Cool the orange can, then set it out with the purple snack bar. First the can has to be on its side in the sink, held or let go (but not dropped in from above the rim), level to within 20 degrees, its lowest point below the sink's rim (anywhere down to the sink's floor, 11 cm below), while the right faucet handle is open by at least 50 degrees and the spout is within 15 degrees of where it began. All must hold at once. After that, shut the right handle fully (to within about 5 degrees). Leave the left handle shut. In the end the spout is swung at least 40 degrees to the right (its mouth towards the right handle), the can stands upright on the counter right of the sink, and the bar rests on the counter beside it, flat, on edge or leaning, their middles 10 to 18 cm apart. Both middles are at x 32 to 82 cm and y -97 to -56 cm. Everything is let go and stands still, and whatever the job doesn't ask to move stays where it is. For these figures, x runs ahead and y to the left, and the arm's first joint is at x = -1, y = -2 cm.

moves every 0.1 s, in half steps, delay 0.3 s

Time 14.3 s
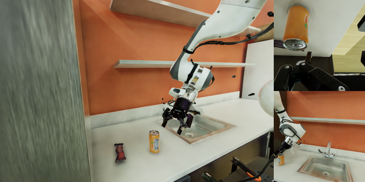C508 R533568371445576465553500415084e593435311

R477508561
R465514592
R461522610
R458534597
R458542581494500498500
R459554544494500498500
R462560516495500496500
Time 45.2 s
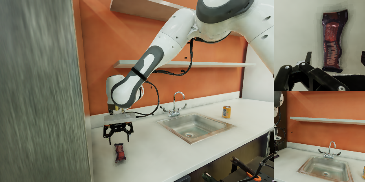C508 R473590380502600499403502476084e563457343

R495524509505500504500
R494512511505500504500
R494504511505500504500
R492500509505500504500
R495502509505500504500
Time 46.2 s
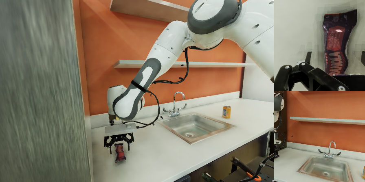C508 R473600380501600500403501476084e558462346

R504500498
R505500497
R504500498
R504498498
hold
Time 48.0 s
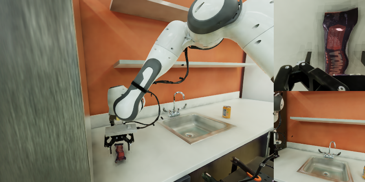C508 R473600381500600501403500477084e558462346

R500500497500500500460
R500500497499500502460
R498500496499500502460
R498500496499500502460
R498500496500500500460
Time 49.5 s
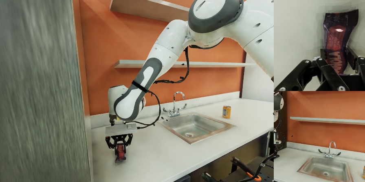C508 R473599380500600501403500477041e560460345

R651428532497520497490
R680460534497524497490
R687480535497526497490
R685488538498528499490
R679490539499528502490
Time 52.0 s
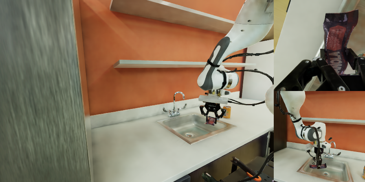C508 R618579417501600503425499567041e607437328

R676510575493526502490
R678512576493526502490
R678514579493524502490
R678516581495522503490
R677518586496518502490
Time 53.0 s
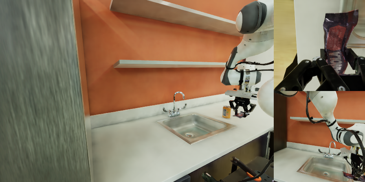C508 R681578436502600503457498590041e622451351

R590582564
R561590554496496502490
R538588546496494505490
R524582537496492505490
R513564531499492504490
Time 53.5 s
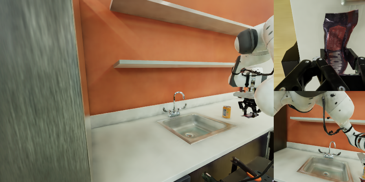C508 R705585445502600502465499594041e632466363

R510550526499492504490
R507540523502492504490
R507536523502492504490
R505530522502492504490
R505524522503494503490
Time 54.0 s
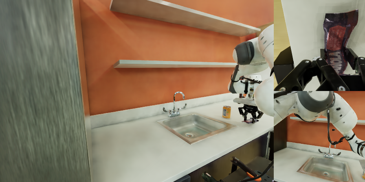C508 R708596448502600499466501594041e636476369

R505520522503494503490
R505516522503494503490
R505516522503492503490
R505516519503492503490
R505514517502494501490
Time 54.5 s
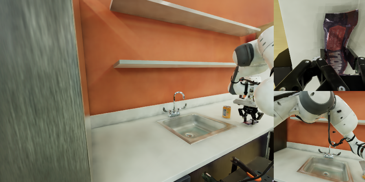C508 R708598448502600499466501594041e637478370

R506510512
R504506508
R499500504
hold
R495500496
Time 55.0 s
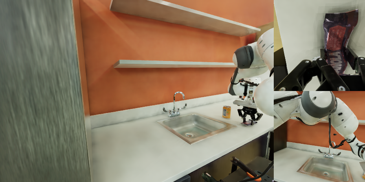C508 R709600450501600500463500593041e638480370

R497500495
R497500495
R497500495
R497500495
R497500495
R497500495
R498500496
R498500496
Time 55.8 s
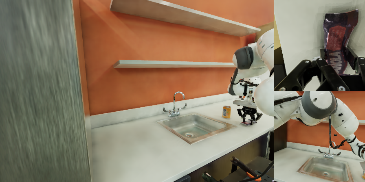C508 R709600451501600500462500593041e638481371

R498500496
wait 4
R497498497500500500540
R497496497500500500540
R497494497500500500540
R502492501500500500535
R503484503501500498527
R503476505501500498518
R505446507503500497509
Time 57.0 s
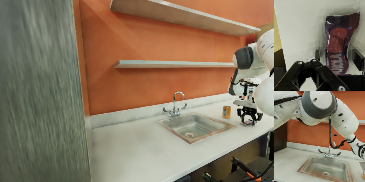C508 R708601450500600499463501593062e638481371

R505418507
R503388503
R498368496
R487354482
R475348467
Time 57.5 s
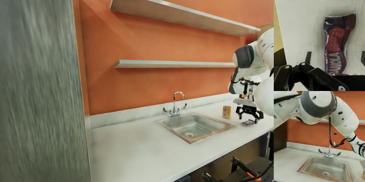C508 R708597451499600500463500593084e637478370

R469364459498500493500
R467380455498500493500
R477422461498502493500
R488456470498502493500
R498480478496504492500
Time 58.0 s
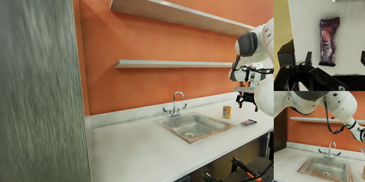C508 R705573450498600502462498592084e633467363

R504492483496504492500
R507492488496504492500
R509490492498502490500
R508488496499502492500
R504488498501502493500
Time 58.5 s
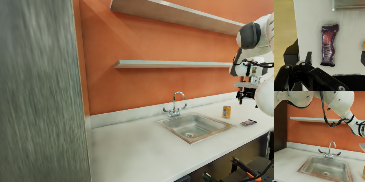C508 R702567446497600501462498592084e631460359

R504492501
R504498501
hold
R503504500
hold
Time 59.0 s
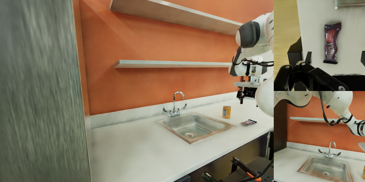C508 R702565445500600500463500593084e629459358

hold
hold
hold
hold
hold
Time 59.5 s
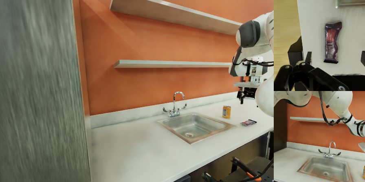C508 R703565445501600500463500593084e629459358

hold
hold
hold
hold
hold
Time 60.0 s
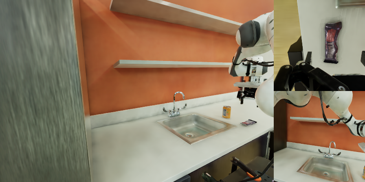C508 R703565445501600500463500593084e629459358

hold
hold
hold
hold
hold
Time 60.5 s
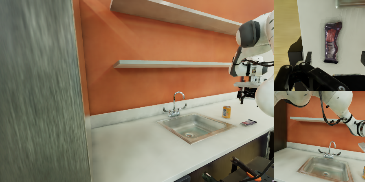C508 R703565445501600500463500593084e629459358

done
